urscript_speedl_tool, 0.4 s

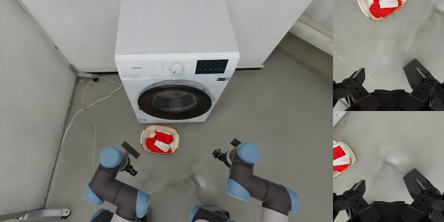R 292 893 109, -2 100 -1, 77 1 -64, 85. L -204 898 97, -2 100 0, 78 2 -63, 85. Camera 1468, 0 91 41, 100 0 0

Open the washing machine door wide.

speedl(in_tool([0.021, -0.029, 0.015, 0.11, -0.05, -0.19]), a=5) # right
rq_move(0) # right
speedl(in_tool([0.000, 0.000, 0.000, 0.00, 0.00, 0.00]), a=5) # left
rq_move(0) # left
